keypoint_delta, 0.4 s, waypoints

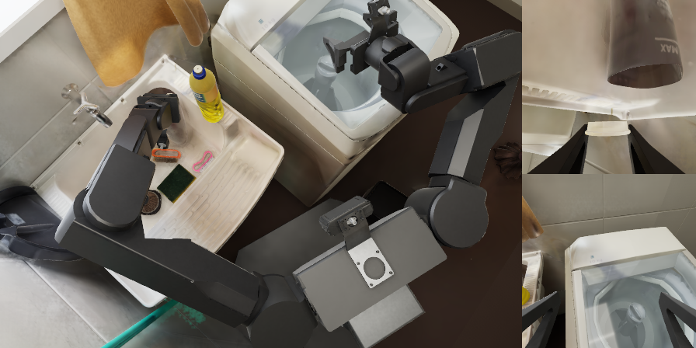R 181 591 467, -48 37 80, 85 -4 53, 99. L -256 828 428, 4 72 69, -100 2 4, 39. Base. Camera 1127, 0 97 25, 100 0 0

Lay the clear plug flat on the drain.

R500500500 L482505448482521466471517490 B500500500
